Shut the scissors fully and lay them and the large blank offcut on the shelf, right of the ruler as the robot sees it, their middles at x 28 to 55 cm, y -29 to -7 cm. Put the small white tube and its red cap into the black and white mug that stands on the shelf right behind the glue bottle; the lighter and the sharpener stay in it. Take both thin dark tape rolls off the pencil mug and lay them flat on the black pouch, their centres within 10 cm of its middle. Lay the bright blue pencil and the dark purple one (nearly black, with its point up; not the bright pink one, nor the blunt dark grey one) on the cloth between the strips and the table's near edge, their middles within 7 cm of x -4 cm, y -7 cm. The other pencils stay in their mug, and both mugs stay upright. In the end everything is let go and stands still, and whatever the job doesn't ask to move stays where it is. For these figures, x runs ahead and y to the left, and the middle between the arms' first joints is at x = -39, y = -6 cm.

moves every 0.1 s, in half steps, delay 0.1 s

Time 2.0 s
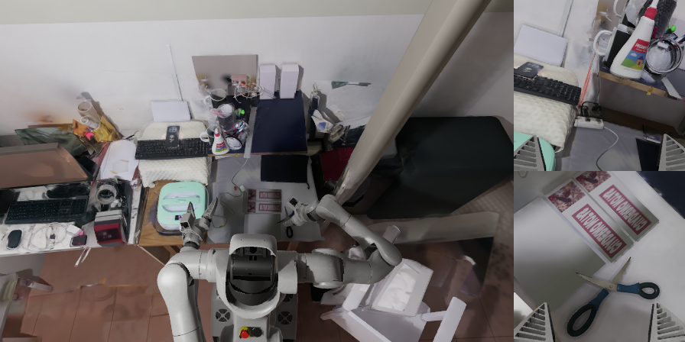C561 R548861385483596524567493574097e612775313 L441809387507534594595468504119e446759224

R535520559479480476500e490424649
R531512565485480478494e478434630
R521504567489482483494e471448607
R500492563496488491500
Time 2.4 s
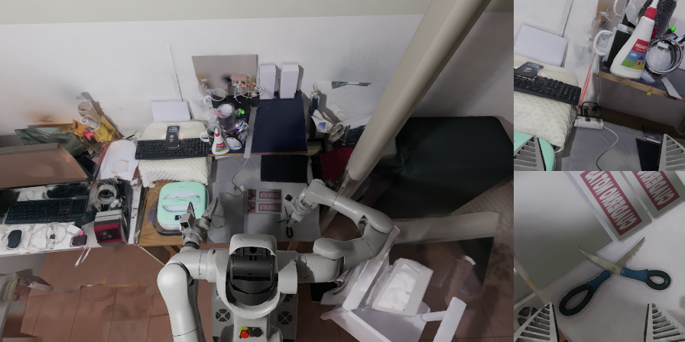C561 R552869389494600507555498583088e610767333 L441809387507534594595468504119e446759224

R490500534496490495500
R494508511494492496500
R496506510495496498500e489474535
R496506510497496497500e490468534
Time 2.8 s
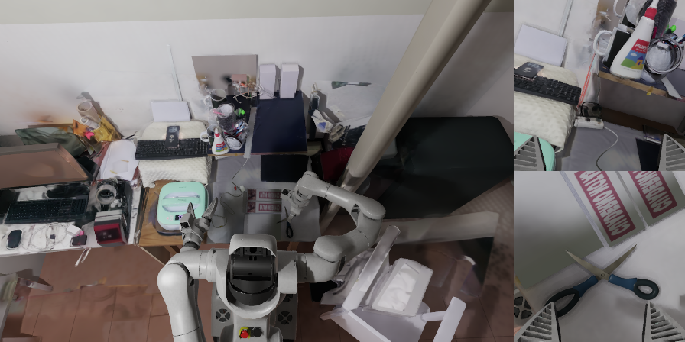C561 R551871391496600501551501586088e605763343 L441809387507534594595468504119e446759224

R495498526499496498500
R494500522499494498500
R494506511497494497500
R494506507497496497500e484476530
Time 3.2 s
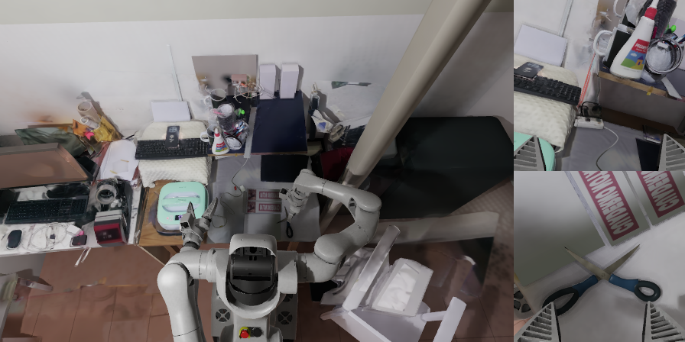C561 R551872394498600499548501588088e603759347 L441809387507534594595468504119e446759224

R496502506e491476521
R496490521
R496494512
R498498505
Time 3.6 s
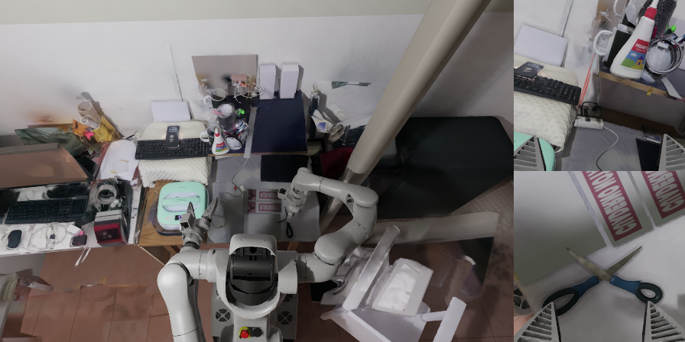C561 R550873394499600498547502588088e602757350 L441809387507534594595468504119e446759224

R500498504
hold
hold
hold
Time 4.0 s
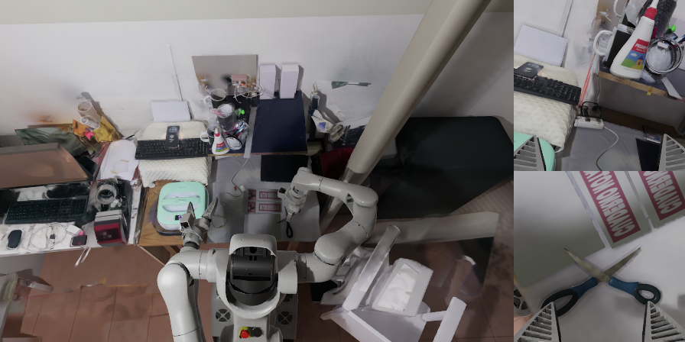C561 R550872395499600499547502588088e601757351 L441809387507534594595468504119e446759224

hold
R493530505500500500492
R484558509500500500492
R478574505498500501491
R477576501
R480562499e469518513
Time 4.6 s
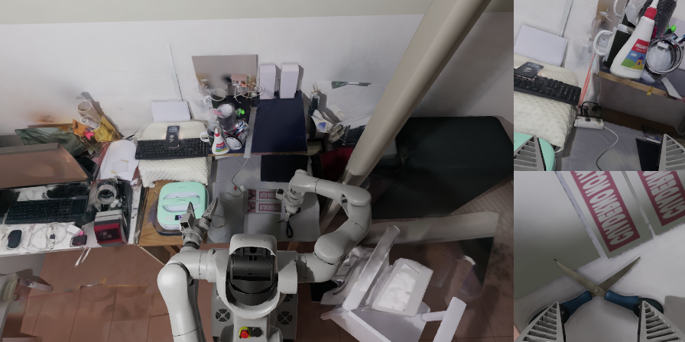C561 R547884398499600500548501588075e597761352 L441809387507534594595468504119e446759224

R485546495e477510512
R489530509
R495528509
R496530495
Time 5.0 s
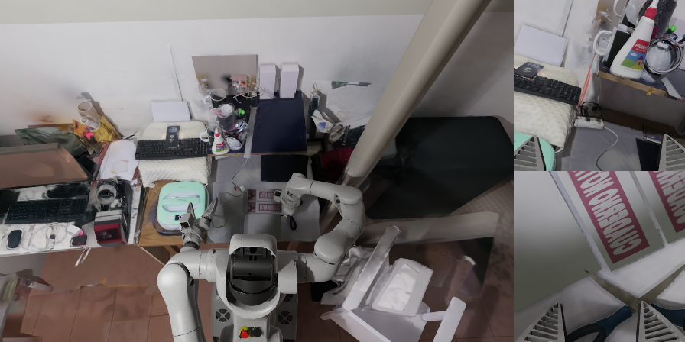C561 R546892399499600499548501588075e593764353 L441809387507534594595468504119e446759224

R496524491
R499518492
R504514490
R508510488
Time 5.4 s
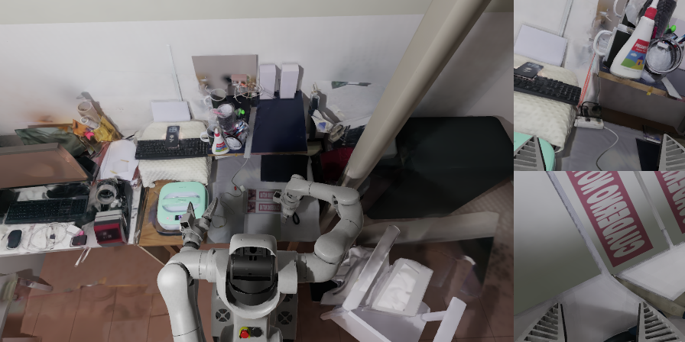C561 R546895399499600499548501588075e592765353 L441809387507534594595468504119e446759224

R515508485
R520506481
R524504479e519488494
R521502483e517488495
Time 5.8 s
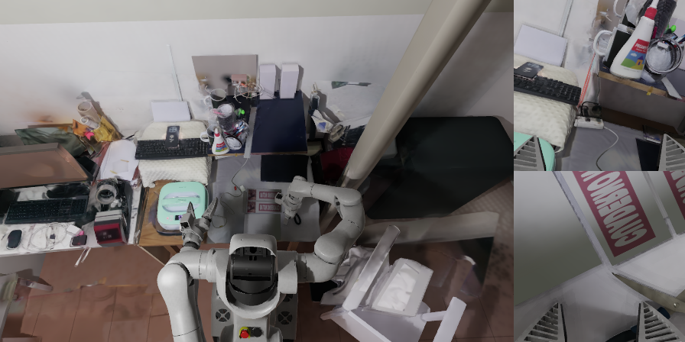C561 R549896395499600498547502588075e594765352 L441809387507534594595468504119e446759224

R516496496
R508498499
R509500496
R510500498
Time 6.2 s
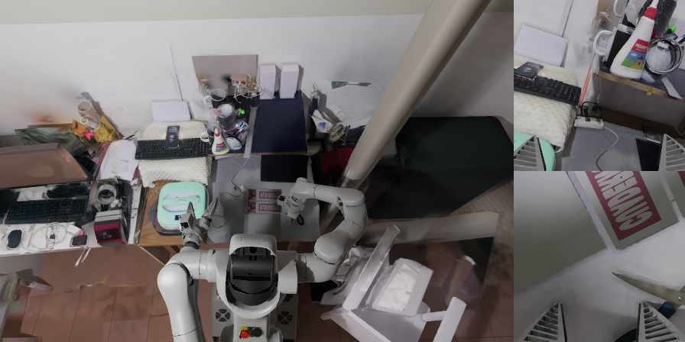C561 R551896394498600498548502588075e597763351 L441809387507534594595468504119e446759224

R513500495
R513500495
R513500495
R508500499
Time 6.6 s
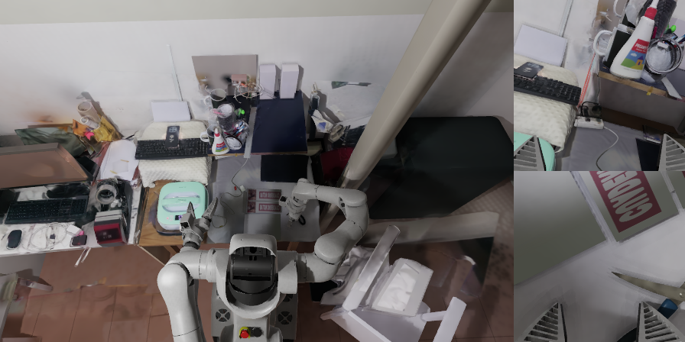C561 R553896393499600498548502588075e598763350 L441809387507534594595468504119e446759224

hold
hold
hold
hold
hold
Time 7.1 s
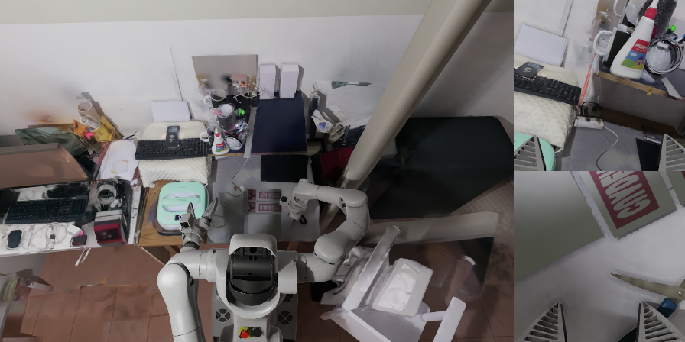C561 R554896393499600499548502588075e599762350 L441809387507534594595468504119e446759224

hold
R500472500500498500500
R503446503
R517432532500484500500
R529432559500470500500
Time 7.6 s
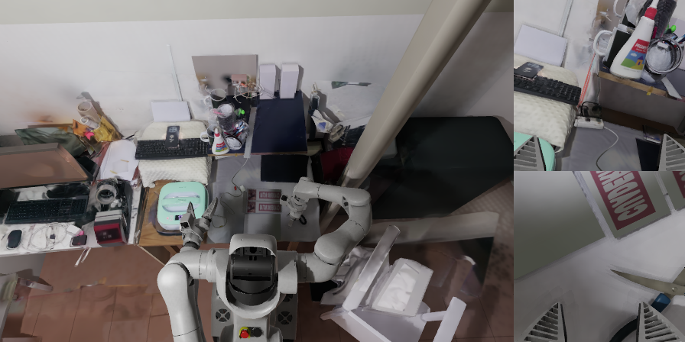C561 R555888394499600497543503590075e601757351 L441809387507534594595468504119e446759224

R531430587502464499507
R529428596503462501507
R523438586503468501507
R518448570503474501500
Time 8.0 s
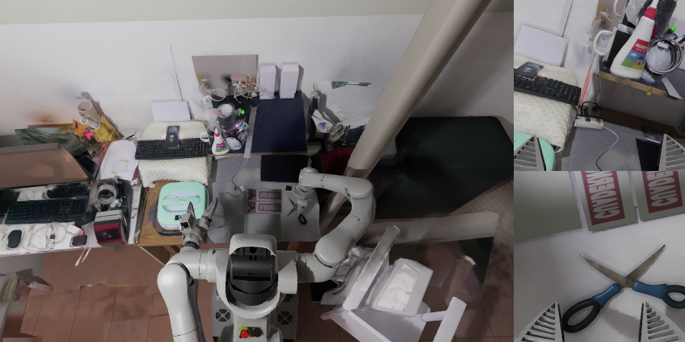C561 R562876409500600497519503598082e601747355 L441809387507534594595468504119e446759224

R509472537503486501500e500488504
R501488517e501502497
hold
R500504496
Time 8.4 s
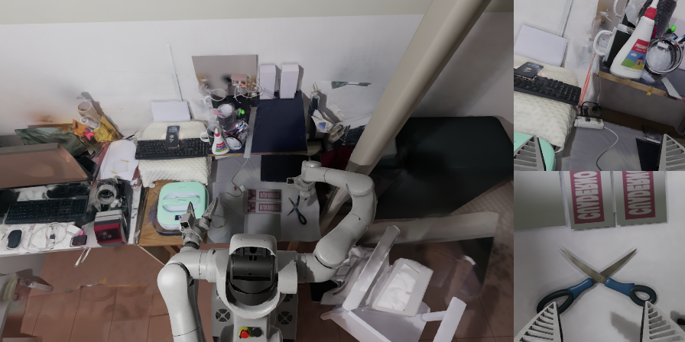C561 R563873414499600498512502599083e601744356 L441809387507534594595468504119e446759224

hold
hold
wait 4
R492530501
R483558501
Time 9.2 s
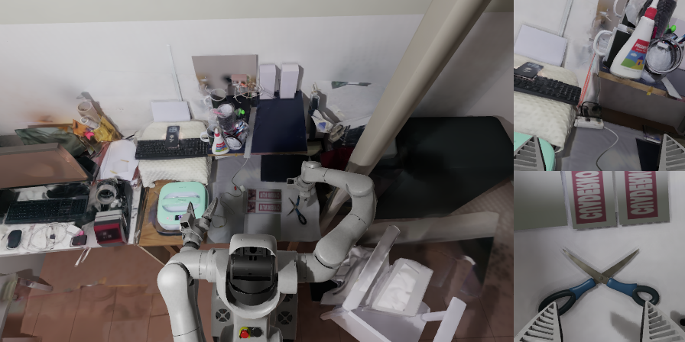C561 R563874414500600498513502599083e600746356 L441809387507534594595468504119e446759224

R481546497
R479546496
R477552503
R477556497
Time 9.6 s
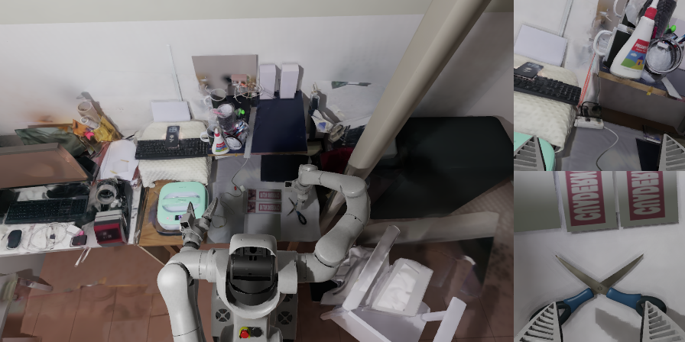C561 R561884414500600498513502599083e596752357 L441809387507534594595468504119e446759224

R481538497
R485530500
R486528502
R489522500500500500500
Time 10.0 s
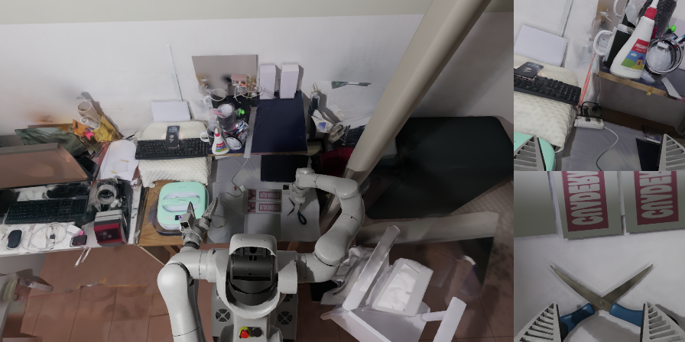C561 R559891414500600498513502599083e593757358 L441809387507534594595468504119e446759224

R492518501
R493516503e493520494
R492516501e495520493
R499514492
